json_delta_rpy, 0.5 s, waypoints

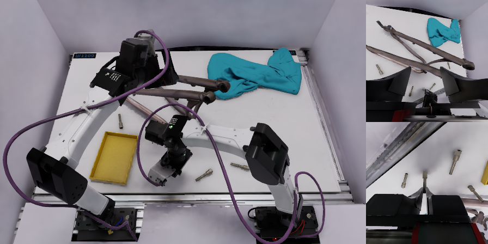R 175 47 74, -15 7 -99, 54 84 -2, 9. L 379 97 295, 73 -37 -58, -17 -91 38, 86. Camera -176 24 953, 51 1 -86, 0 -100 -2

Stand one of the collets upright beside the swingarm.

{"right": {"position": {"x": 15.7, "y": -7.6, "z": -24.5}, "rotation": {"roll": -1.1, "pitch": -2.6, "yaw": 2.2}, "grip": 0.07}, "left": {"position": {"x": 0.0, "y": 0.0, "z": 0.1}}}
